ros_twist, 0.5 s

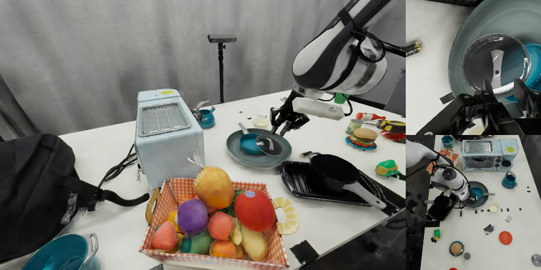R 667 -23 97, 30 9 -95, 62 74 26, 32. Camera 413 511 434, 68 -50 -53, -62 -79 -6

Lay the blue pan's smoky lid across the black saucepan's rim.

twist: {linear: {x: 0.009, y: 0.008, z: -0.045}, angular: {x: -0.01, y: -0.05, z: 0.00}}
gripper: {position: 0.032}
